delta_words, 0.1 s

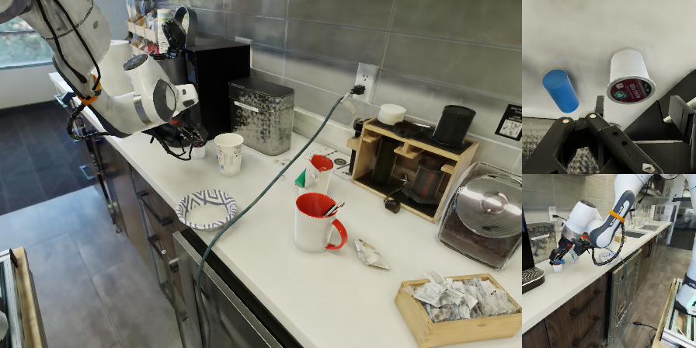R -210 450 928, 28 84 47, -85 -1 53, 68. Camera 513, 1 53 85, 100 -2 0

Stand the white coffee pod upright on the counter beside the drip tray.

R left 16 up 62 near 35 tipnear 1 open 20
